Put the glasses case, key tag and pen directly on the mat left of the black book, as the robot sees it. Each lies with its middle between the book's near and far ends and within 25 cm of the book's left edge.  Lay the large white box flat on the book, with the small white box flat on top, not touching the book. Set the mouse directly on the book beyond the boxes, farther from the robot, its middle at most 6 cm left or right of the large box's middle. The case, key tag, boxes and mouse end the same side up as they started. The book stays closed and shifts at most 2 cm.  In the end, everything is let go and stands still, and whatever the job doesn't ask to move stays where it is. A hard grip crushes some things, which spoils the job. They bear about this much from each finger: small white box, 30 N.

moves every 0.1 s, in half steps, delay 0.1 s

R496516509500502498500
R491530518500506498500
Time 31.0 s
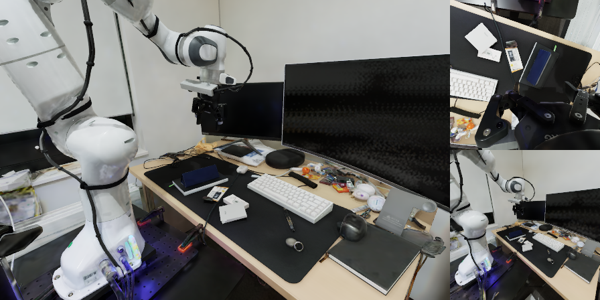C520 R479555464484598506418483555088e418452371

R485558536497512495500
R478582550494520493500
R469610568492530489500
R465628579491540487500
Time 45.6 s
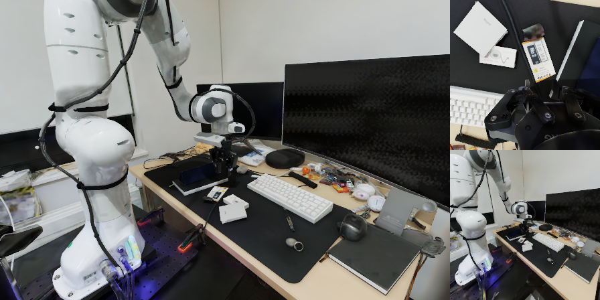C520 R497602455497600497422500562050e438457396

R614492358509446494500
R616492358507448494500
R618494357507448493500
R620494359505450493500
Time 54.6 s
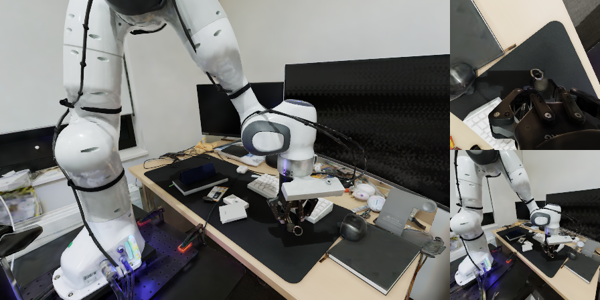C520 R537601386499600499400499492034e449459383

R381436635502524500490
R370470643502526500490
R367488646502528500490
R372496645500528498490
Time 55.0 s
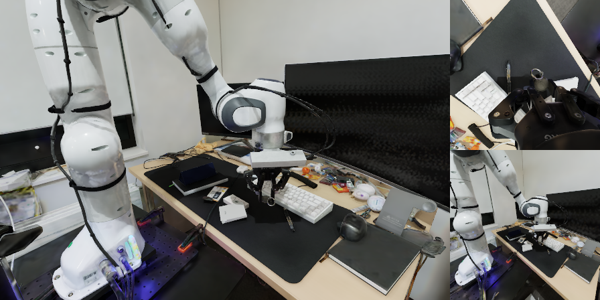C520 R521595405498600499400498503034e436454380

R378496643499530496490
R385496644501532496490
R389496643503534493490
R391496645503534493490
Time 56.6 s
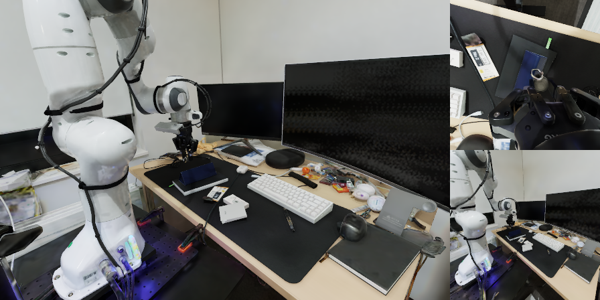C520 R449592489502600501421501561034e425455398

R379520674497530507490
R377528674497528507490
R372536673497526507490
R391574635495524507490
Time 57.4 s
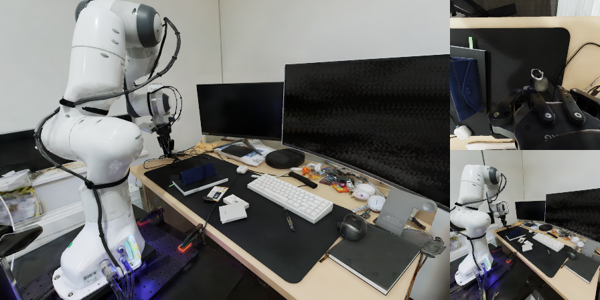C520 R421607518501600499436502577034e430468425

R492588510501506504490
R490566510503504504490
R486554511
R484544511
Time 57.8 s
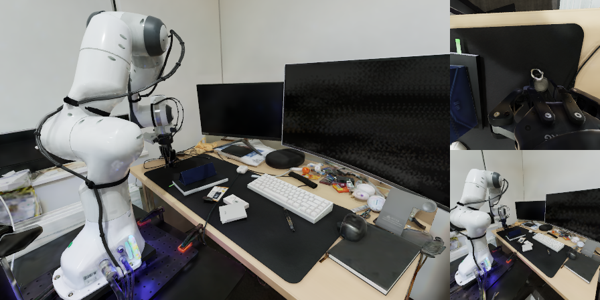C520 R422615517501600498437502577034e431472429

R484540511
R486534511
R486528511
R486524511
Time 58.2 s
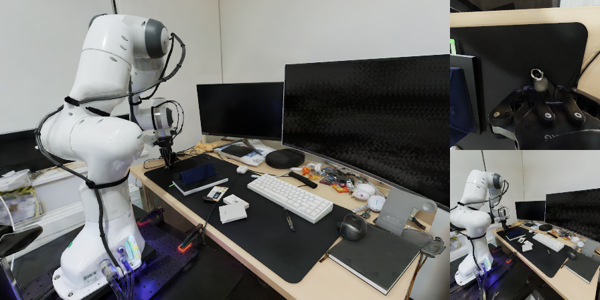C520 R422617517501600499437502577034e431473430

R486522513
R486522511
R486522511
R488520511
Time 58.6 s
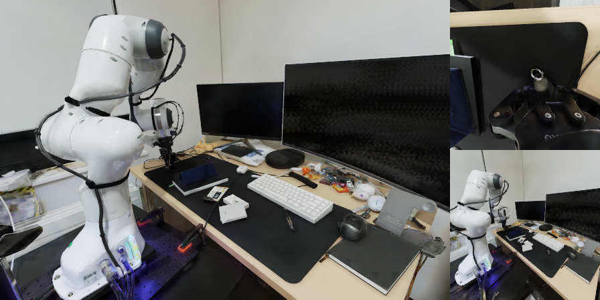C520 R421618517500600499437500578034e431474431

R491516508
R498508509
R502502508
R502496508
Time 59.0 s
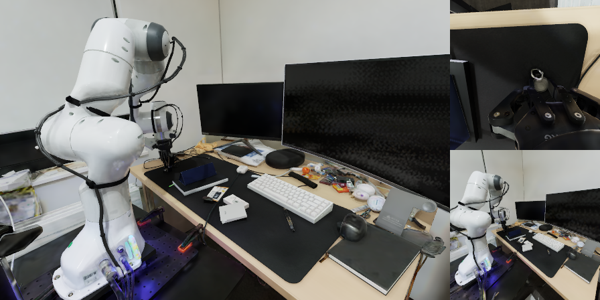C520 R420620518499600500438500578034e431475432

R501496506
hold
hold
hold
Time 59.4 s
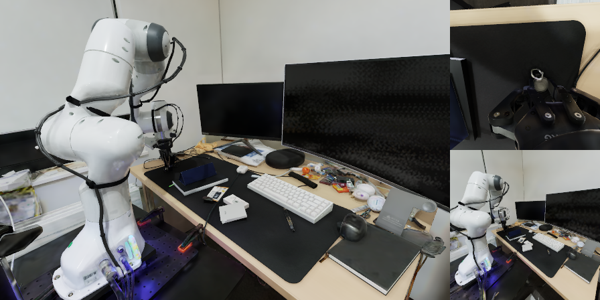C520 R420620518499600500438500578034e431475433

R499500496
hold
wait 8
R500498500500500500514
R500498500500500500510
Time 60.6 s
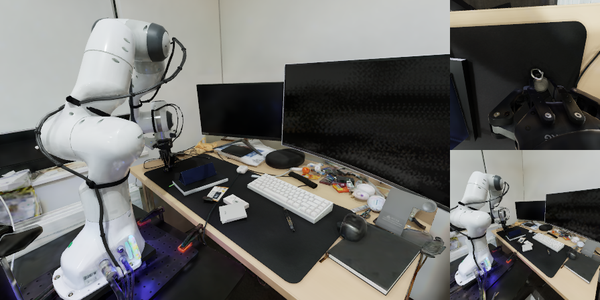C520 R420620518500600500438500578038e431475433

R500498500500500500510
hold
hold
hold
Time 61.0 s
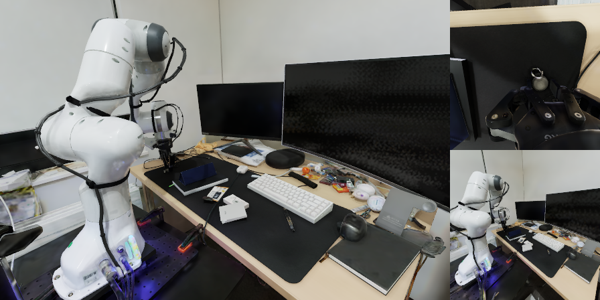C520 R420620518500600500438500578044e431475432

R500478500
R500458500
R505418495500500500540
R510386490500500500540
R540364467500502502540
R570354445501502504532
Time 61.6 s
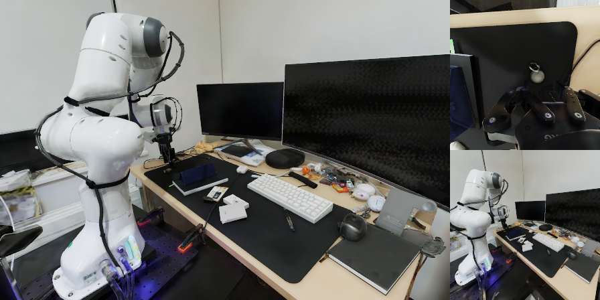C520 R421608520501600500438501579066e430470426

R611390414501502504522
R639428390500500502513
R650468375500500502500
R653490373
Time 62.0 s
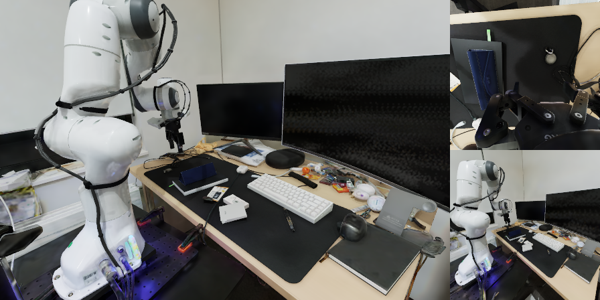C520 R440594510501600499439501580088e431462413

R639504380501502504500
R625508391
R578524413507500503500
R538538427509498502500
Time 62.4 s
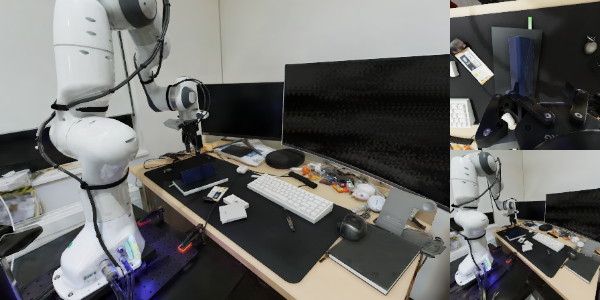C520 R462596492500600496441503580088e432459406

R506542452509498502500
R494542469509498502500
R494528483509500502500
R500516492506500501500
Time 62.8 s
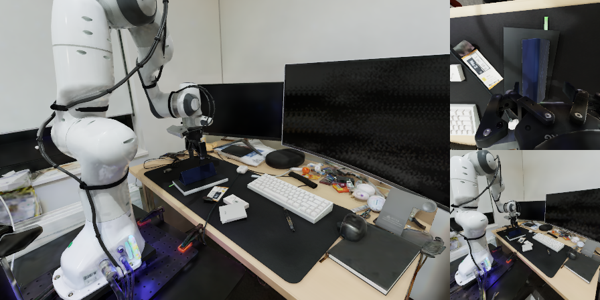C520 R462601487500600497440503580088e433458405

R504510497506500501500
R506508499506500501500
R506506501506500501500
R506506501506500501500
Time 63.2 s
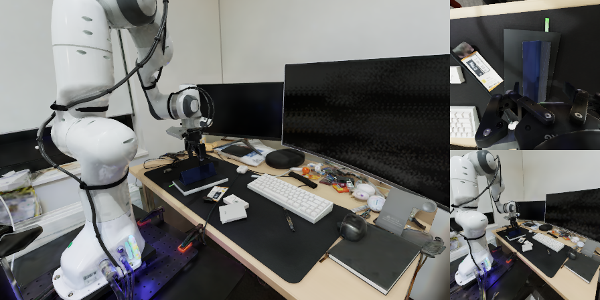C520 R462601487500600497440502580088e433458405

R504506499
R502506498
R502504498
hold
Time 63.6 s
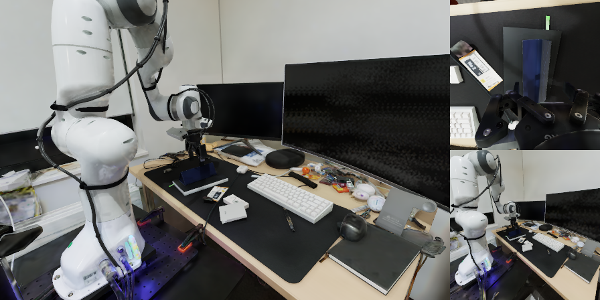C520 R462602487500600499440500580088e433458405

hold
hold
hold
hold
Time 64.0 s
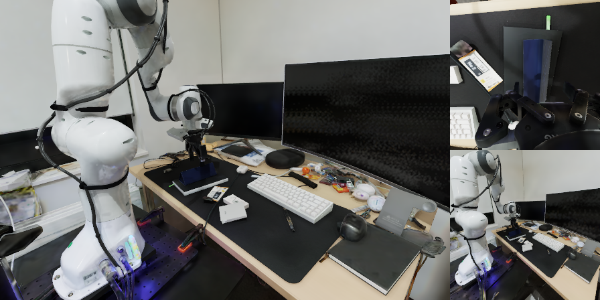C520 R462602487500600500440500580088e434459406

R498516500
R498534500
R500558498
R502574498
R504574497
R504566499
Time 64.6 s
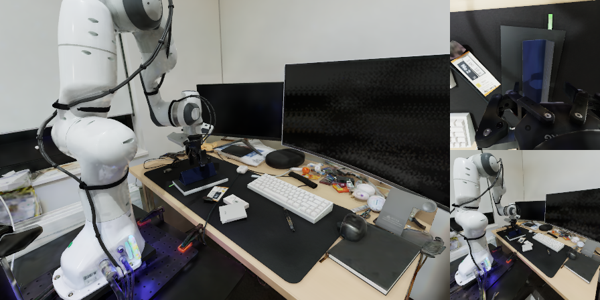C520 R462610486498600500440499580088e437461409

R502552502
R503538504
R502522508
R502512510
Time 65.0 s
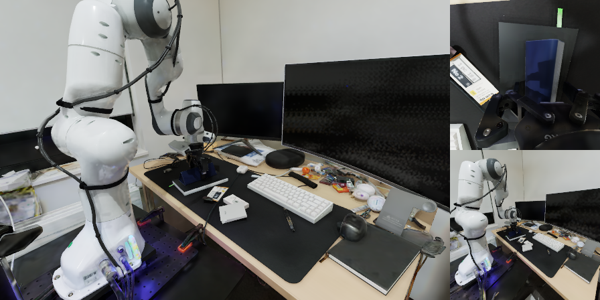C520 R462617485498600500440498580088e440464413

R502504510
R502502510
R504500509
R504502509
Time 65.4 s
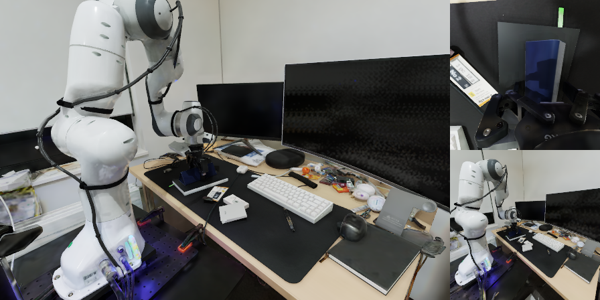C520 R462617485498600500440499580088e440464414

R502502508
R501502506
hold
hold
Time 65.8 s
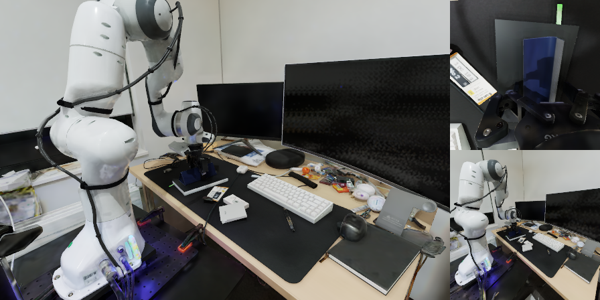C520 R462618487500600500440500580088e440465415

hold
hold
hold
hold
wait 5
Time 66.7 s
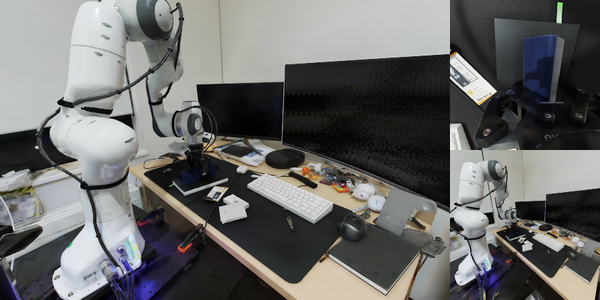C520 R462618487500600500440500580088e440465415

hold
hold
R500498500500500500464
R500498500500500500464
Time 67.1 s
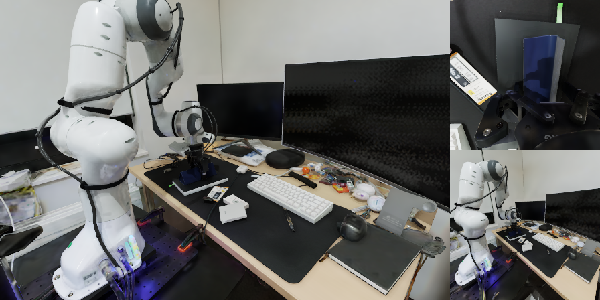C520 R463618487500600499440500580080e440465415

R500498498500500500467
R500498498500500500477
R498498498500500500484
R498498498500500500484
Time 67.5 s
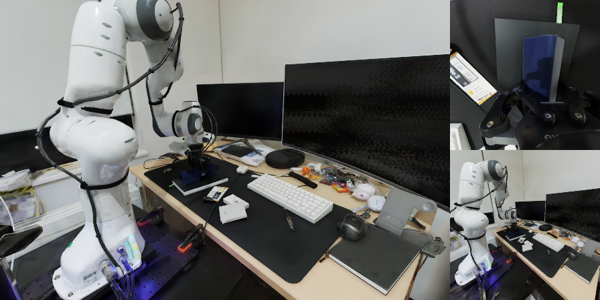C520 R463617486500600499440501580068e439464414

R498480498500500500484
R498462498
R493440528502506500490
R489424557502510500490
R481434604502522502490
R471450639502532502490
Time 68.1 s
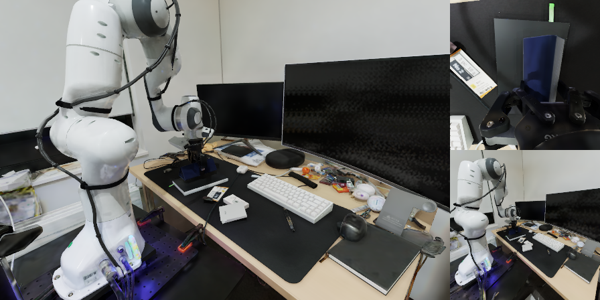C520 R462608494501600499445501583068e438464415

R462476665503540504490
R459502680501544504490
R462536665499540506490
R469560645499536506490
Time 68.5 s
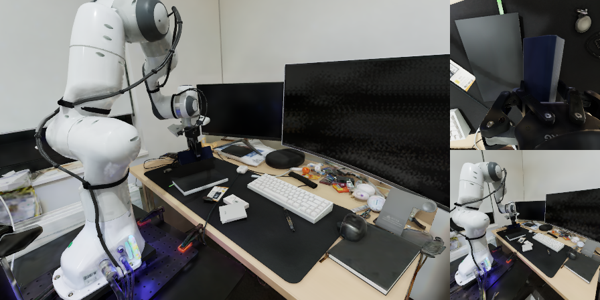C520 R456604517502600501461500592068e437469422

R481580586499526504490
R489588535499518504490
R497580505499512504490
R499566496502508502490
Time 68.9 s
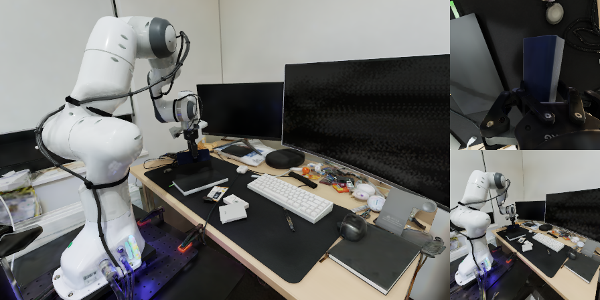C520 R453614522500600498469502595068e438476431

R500550502504504501490
R499542504506502501490
R497534505
R497532505
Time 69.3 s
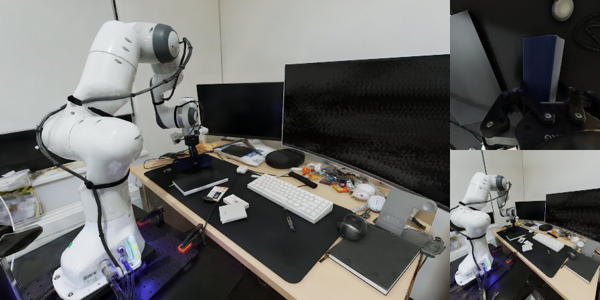C520 R453619521499600498470502595068e439478433

R499524504
R499520504
R499516504
R499514504
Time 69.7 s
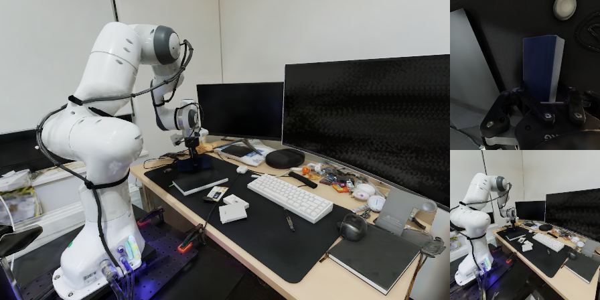C520 R453620521499600498470502595068e439479434

R499514504
R498512502
R498508500
R498504500
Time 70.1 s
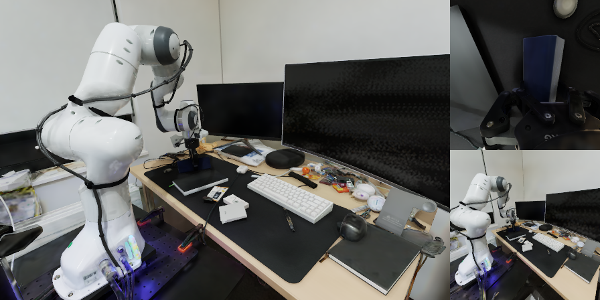C520 R453622521500600500470500595068e439479434

hold
hold
hold
R498498500498502500514
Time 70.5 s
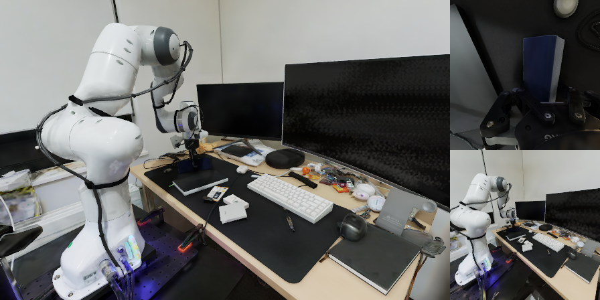C520 R453622522500600500470500595068e439479434

R498498500498502500509
R498498500498502500509
hold
hold
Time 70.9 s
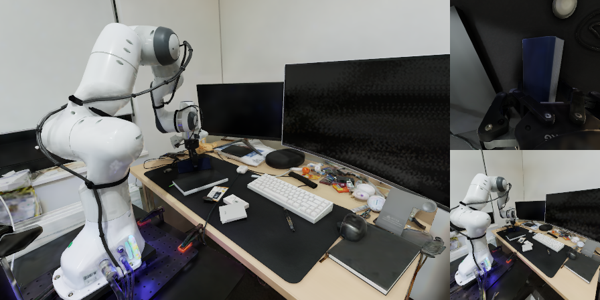C520 R453622522500600500471500596077e439479434

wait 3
R502478500
R502458498
R508422490500496500460
R514390481500494500460
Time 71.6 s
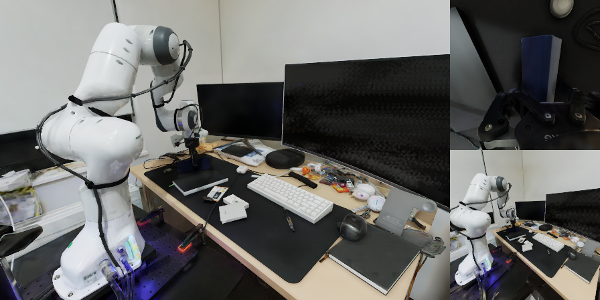C520 R454619522500600500472500596074e438477432

R543384442500486500460
R572388404500478502466
R601424365498468502476
R616458341498462502486
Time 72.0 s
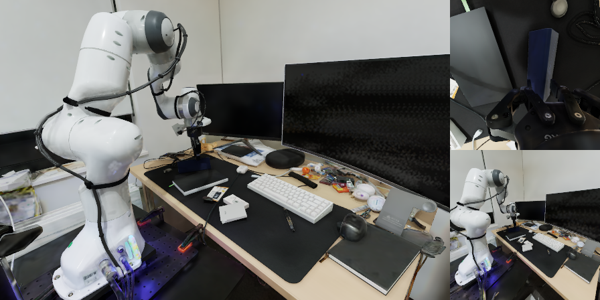C520 R465602514500600500463500593032e438469422

R619482333498458502500
R613494336500454502500
R613496344504450499500
R612496350506448499500
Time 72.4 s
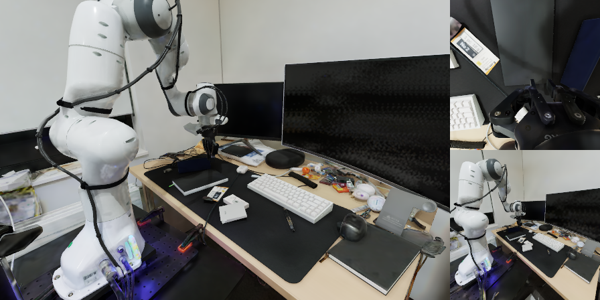C520 R483601493499600497447502585030e441463412

R613494352506446499500
R613494354506444499500
R615494356506444499500
R616494358505442497500
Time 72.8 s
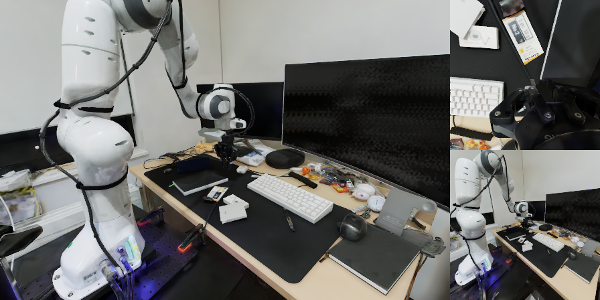C520 R504601469498600497425500567030e444461403

R616494360505442497500
R617496362505442497500
R617496364505444497500
R619496363505444497500
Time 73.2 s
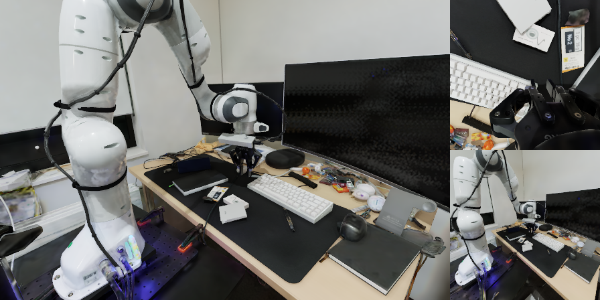C520 R522601448498600498411499545030e448460397

R624496366505446497500
R628498370505448495500
R631504371504452497500
R631510371502456498500
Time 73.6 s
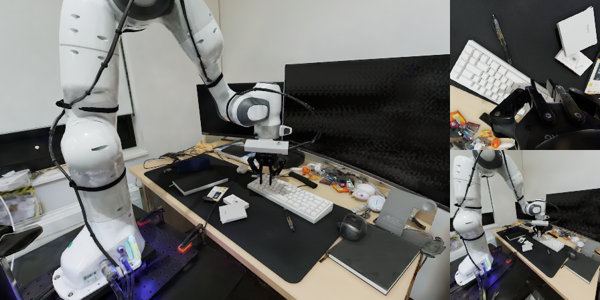C520 R537599429500600499403500525030e452461392

R612530381502460500500
R594548389500466502500
R548566425500474502500
R512578457500480502500
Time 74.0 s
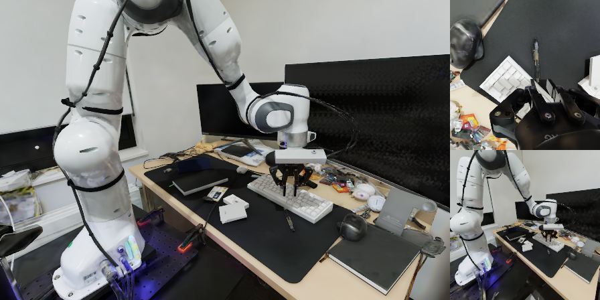C520 R550603411499600499401499510030e459464390

R497572486502486500500
R496562499504490497500
R498542502503492495500
R502524502503494495500
